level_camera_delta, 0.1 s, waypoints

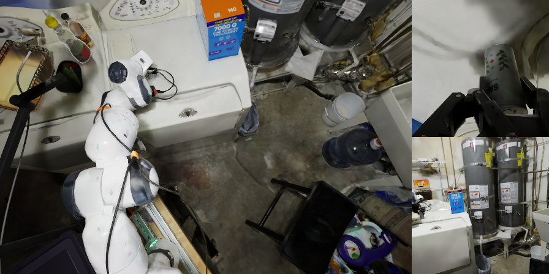R -282 913 555, 3 84 54, -100 1 4, 42. Camera 973, 0 97 24, 100 0 0

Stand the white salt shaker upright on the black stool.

R504477489501500500492
